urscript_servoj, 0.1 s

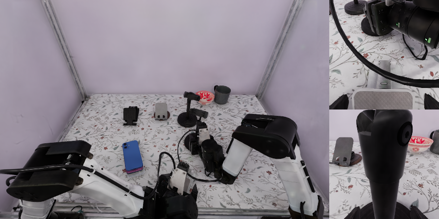R joints 51 127 38 76 40 8, 364 -126 56, 97 17 -16, 18 -98 1, 62. L joints -90 118 62 6 -53 -44, 135 -43 60, 80 -39 -45, -44 -90 -1, 93. Camera -174 4 668, 76 3 -64, 2 -100 -2
servoj([0.8882, 2.2083, 0.6633, 1.3220, 0.6903, 0.1404]) # right
rq_move(87) # right
servoj([-1.5652, 2.0670, 1.0799, 0.1026, -0.9242, -0.7616]) # left
rq_move(3) # left

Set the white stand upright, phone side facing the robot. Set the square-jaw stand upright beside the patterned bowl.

servoj([0.8902, 2.2077, 0.6654, 1.3237, 0.6900, 0.1430]) # right
rq_move(98) # right
servoj([-1.5670, 2.0655, 1.0765, 0.1005, -0.9273, -0.7640]) # left
rq_move(13) # left
